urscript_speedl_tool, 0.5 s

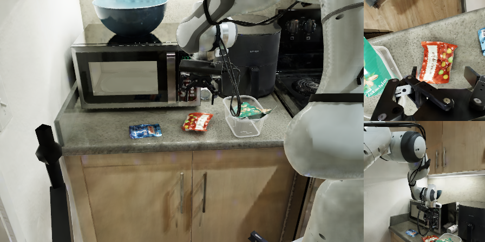R 62 540 1034, -3 100 -4, -98 -2 19, 88. Camera 651, 0 51 86, 100 0 0

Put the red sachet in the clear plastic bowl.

speedl(in_tool([-0.001, -0.001, 0.042, 0.03, -0.03, 0.06]), a=5)
rq_move(1)
